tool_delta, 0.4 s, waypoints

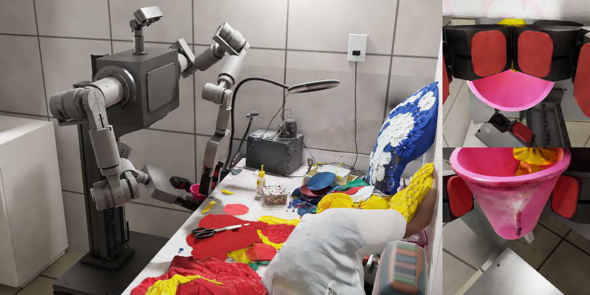R -90 947 1944, 72 52 46, 39 25 -89, 56. L -60 919 1928, -19 98 9, -36 2 -93, 1. Camera 890, 0 34 94, 100 0 0

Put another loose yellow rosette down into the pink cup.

R504498501500501500489 L493499500500500499499
